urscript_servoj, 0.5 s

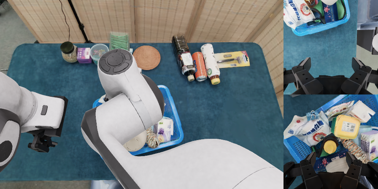R joints 24 0 12 -131 1 131 4, 419 51 211, 0 1 -100, -24 -97 -1, 64. L joints 1 -41 0 -154 -1 113 45, 325 249 300, -1 -1 -100, -100 0 1, 85. Camera 226 -16 842, 38 2 -93, 5 -100 0
servoj([0.4160, 0.0021, 0.2090, -2.2837, 0.0092, 2.2887, 0.0669]) # right
rq_move(64) # right
servoj([0.0151, -0.7174, -0.0082, -2.6959, -0.0124, 1.9703, 0.7886]) # left
rq_move(0) # left

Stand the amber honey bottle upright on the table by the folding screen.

servoj([0.4206, 0.0305, 0.2086, -2.2684, -0.0131, 2.2982, 0.0719]) # right
